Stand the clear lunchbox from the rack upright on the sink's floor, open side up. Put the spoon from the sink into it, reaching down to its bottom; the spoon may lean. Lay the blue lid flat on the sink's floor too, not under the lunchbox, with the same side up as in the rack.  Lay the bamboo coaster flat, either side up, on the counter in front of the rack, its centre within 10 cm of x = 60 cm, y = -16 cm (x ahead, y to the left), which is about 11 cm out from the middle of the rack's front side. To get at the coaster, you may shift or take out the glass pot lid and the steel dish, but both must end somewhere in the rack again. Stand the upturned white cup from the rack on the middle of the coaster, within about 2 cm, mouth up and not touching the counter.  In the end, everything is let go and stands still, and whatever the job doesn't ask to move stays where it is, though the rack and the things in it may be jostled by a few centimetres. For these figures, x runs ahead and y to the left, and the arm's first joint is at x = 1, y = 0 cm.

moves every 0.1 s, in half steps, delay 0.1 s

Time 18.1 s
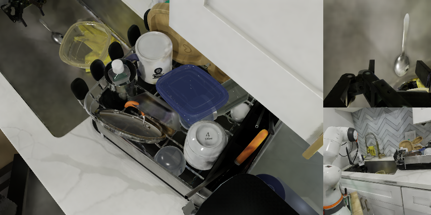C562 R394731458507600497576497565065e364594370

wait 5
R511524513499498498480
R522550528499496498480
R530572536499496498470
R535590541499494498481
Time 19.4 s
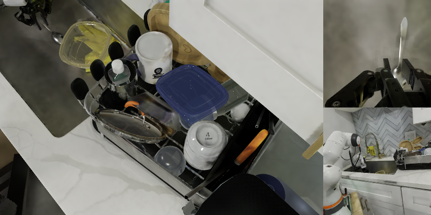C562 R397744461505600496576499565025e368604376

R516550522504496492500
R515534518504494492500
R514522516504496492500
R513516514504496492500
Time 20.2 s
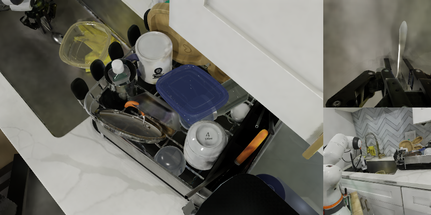C562 R398751463504600495576500565024e369610379

R507512508502496495500
R505510507
R504508505
R503508501
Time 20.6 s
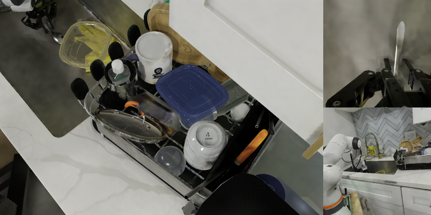C562 R399751464507600497574497567024e369611380

R500508500
R499508498
R499508498
R499508498
R499508498
R499508498
R499508498
R499508498
R499508498500502500476
R499508498500502500476
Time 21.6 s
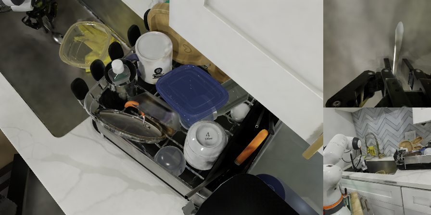C562 R399751465508600497574496567022e369611380

R499508498500502500480
R499502496500502500489
R499502496500502500489
R496502495498502501489
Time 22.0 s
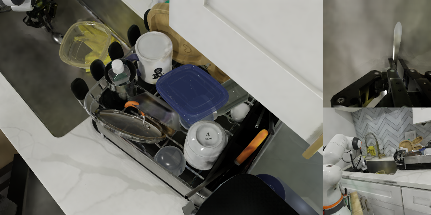C562 R400751465508600497574496567011e369611380

R496502495
R496502495
R496502495
R496502495
R496502495
R496502495
R496502495
R496502495
R496502495
R496502495
R496502495
R496502495
R496502495
R496502495
R496502495
R496502495
R496502495
R491470493
R486436490
R470402468503500497490
R453372444506500494490
R443356410507500489490
R443352378506498485490
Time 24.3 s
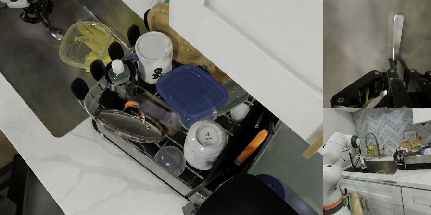C562 R398744465510600501574492567011e366605377

R483372347495494480490
R523394327485492476490
R565418316478488474490
R588434321474486473490
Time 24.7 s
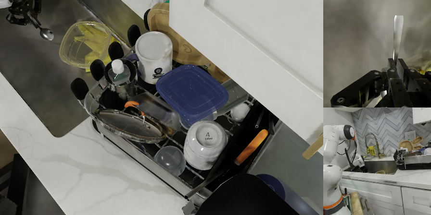C562 R398731450519598500570486570011e360589369

R604446337472484474490
R611452351470482474490
R621456373468482475490
R627458390469482477490
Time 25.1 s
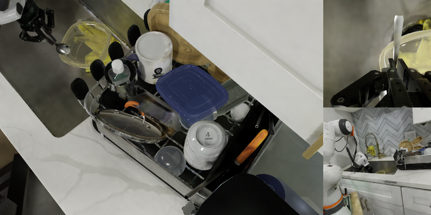C562 R414727431532594492564485575011e358583363

R635460407469482477490
R643460419469482477490
R652466426469482477490
R655474429467482478490
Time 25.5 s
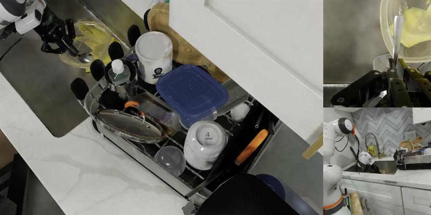C562 R437723416546587483555488583011e360584361

R658480430467482478490
R659482432467482478490
R659480434467482478490
R662480435469484477490
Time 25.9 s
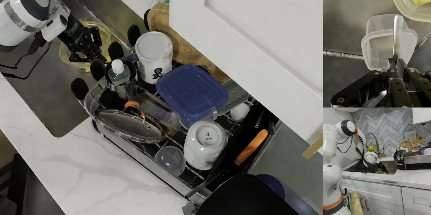C562 R457721407556579477547492588011e365587362

R616482456476488485490
R569484474484494491490
R528486490490496497490
R509484497493498498490
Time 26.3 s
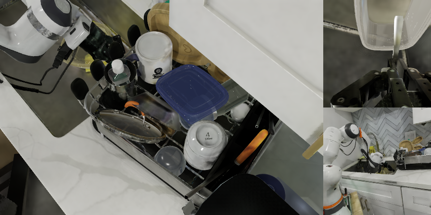C562 R477721400565571473541498591011e371594364

R504480494494500500490
R502480493494500500490
R499482492
R495486493
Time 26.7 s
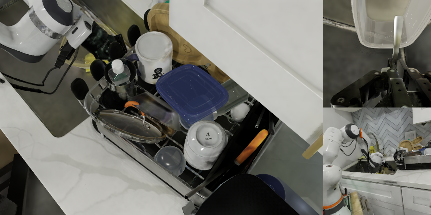C562 R478720400566570472540499592011e371595365

R494490494
R494492494
R494496494
R493500492
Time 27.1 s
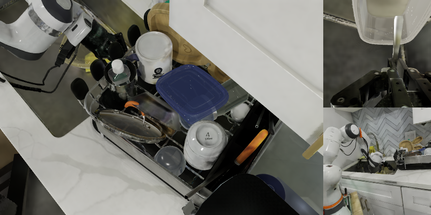C562 R478718400567569471539500592011e371594364

R491502493
R492504494
R493502498
R496502499
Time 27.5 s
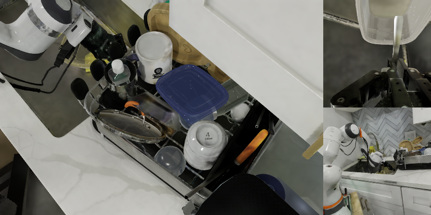C562 R478718399566569471540500592011e371594364

hold
hold
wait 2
R501528502502500506490
R500558500506500511490
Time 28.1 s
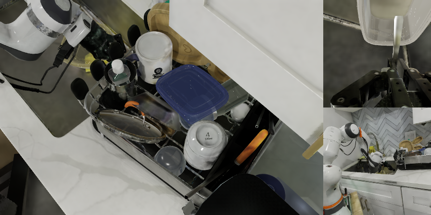C562 R477719399565570471541501591011e371594364

R500586500508498516490
R503608501511498519490
R508604504510498518490
R514592510509496514490
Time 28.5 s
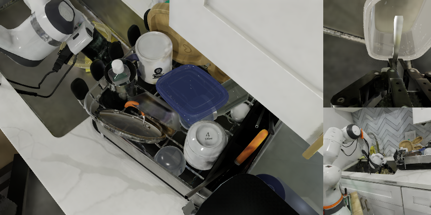C562 R475727397560575472541501591010e374596363

R519576517508496510490
R520564521507496508490
R520548521506496506490
R519534519505498502490
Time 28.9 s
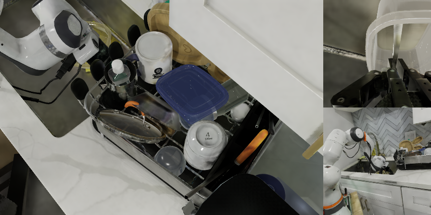C562 R474736396555579473541502591010e378601364

R519524517504498501490
R518520515
R516518516504496501521
R515518514504496501521
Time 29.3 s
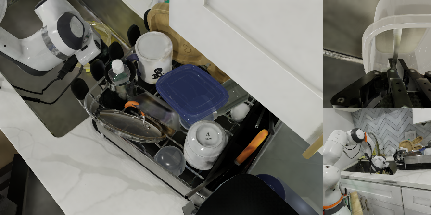C562 R475738397554580474541502591011e379603364

R514518510504498501520
R511514507502498499511
R506510504
R501504504
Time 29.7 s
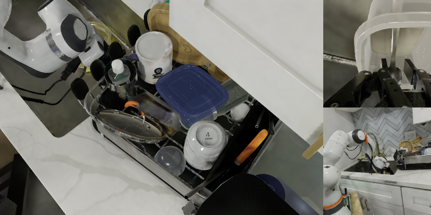C562 R476740398555580476540500592032e380605364

hold
R498494501
R497494499
R497494499
R497494499
R497494499
R497494499
R497494499
R497494499
R499494496
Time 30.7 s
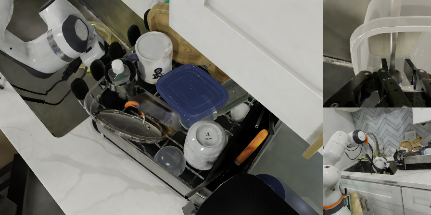C562 R477741399555580476540500592032e380606364

R499496496
R498496494
R498498494
R498498494
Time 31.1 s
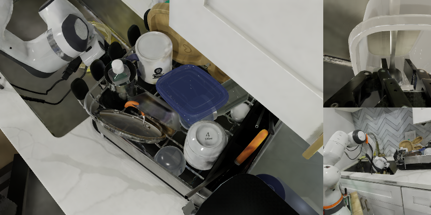C562 R477740399555580477539500592032e380606364

R496500495
R496500495
R497500497
hold
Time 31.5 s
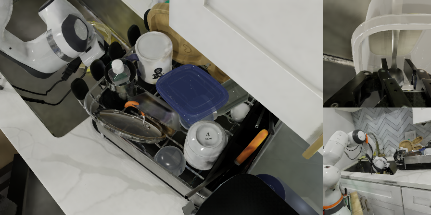C562 R477740399555580476539500592032e380605364

hold
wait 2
R480470509
R458438519
R438402522502502499500
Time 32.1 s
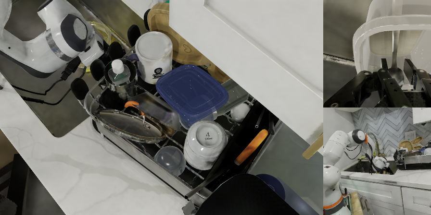C562 R476740399555580476539500592032e380605364

R424378520503502501500
R413348500509500501500
R406328480516498503500
R400314463518496504500
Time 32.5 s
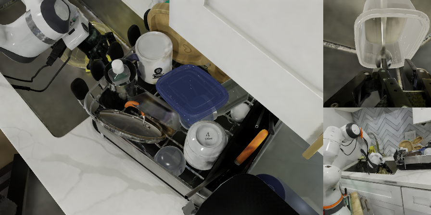C562 R468722404557580480537496593032e370591360

R398304455523494505500
R393302454523490505500
R395304454525488506500
R406312444525486504500
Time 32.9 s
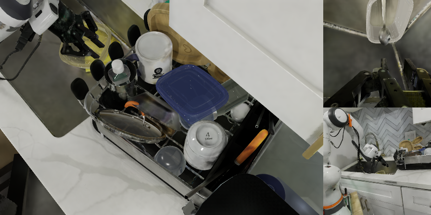C562 R457694400558581489536486592032e354573344

R419318433527486503500
R445332409528484503500
R466342389530484502500
R491354363534482499500
